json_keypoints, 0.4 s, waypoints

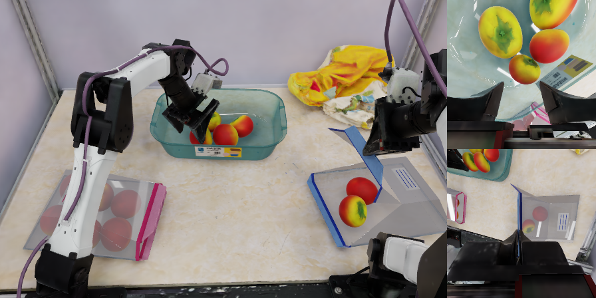R 198 -294 223, 62 27 -74, 13 -96 -23, 4. L 450 73 66, 12 -37 -92, -73 -66 17, 86. Camera -332 30 750, 72 -4 -69, -6 -100 0
{"right": {"points": [124.6, -326.1, 312.1, 196.9, -282.7, 225.8, 200.1, -305.8, 220.3]}, "left": {"points": [435.4, 117.4, 176.6, 410.8, 38.0, 75.1, 488.5, 107.9, 57.0]}}

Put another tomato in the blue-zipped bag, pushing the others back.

{"right": {"points": [124.1, -326.2, 312.8, 197.0, -285.4, 226.1, 199.6, -304.6, 221.5]}, "left": {"points": [440.6, 98.3, 148.0, 417.1, 16.9, 47.7, 494.1, 88.2, 28.5]}}
